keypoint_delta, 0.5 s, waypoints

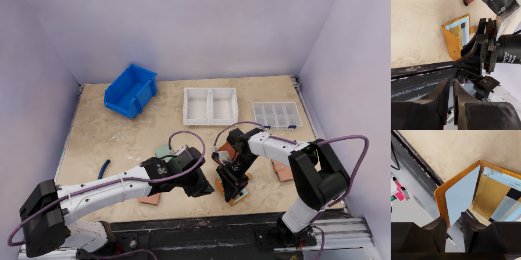R 114 806 230, -48 76 -44, 63 65 42, 23. L 39 733 234, 50 83 24, 75 -56 36, 5. Camera 864, -1 84 54, 100 1 0

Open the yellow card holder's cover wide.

R504489496487491501496503507 L488496486498497509493502503
